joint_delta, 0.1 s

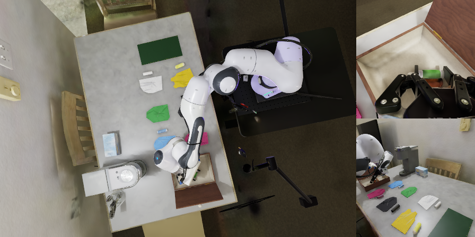R joints -14 78 59 -80 -24 118 74, 518 430 31, -48 46 -74, 65 76 5, 56. Camera 574 223 1414, -2 -10 -99, -97 23 0

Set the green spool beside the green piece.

R467459513514509437505460
